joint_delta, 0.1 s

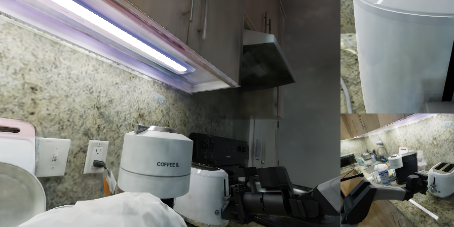R joints 0 137 96 23 5 1, 657 -15 63, 95 -8 -30, -8 -100 0, 0. Camera 398 542 295, 70 -70 15, -71 -69 11

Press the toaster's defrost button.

R501515526487494499500
